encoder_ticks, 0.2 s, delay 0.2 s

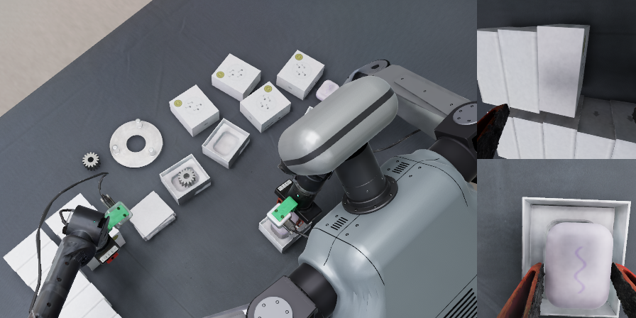R joints 4 160 -39 -43 -92 23, 196 -3 57, 1 32 -95, 100 2 1, 46. L joints -33 114 -58 22 77 27, 419 374 145, 25 1 -97, -97 -6 -25, 91. Camera -81 399 1390, 32 -28 -90, -66 -75 0
2095,3872,1605,1555,1000,2309,46,1673,3346,1390,2295,2926,2361,91

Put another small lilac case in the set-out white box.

2066,3866,1585,1532,1009,2284,0,1673,3346,1390,2295,2926,2361,91
